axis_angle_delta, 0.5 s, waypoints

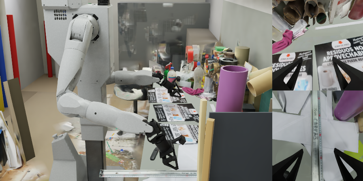R 514 -610 75, 54 3 -84, 4 -100 -1, 89. L 601 274 96, 79 8 -60, -2 -99 -15, 89. Base. Head 0 52. Camera 406 -1818 878, -6 94 -34, 100 6 0

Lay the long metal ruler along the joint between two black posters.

right position: 0.2 0.0 -0.4; rotation: -0.44 -0.67 0.59 0.4; gripper: 8.9
left position: 0.0 0.0 0.0; rotation: 0.10 -0.99 0.02 0.1
base: 0.0 0.0 0.0
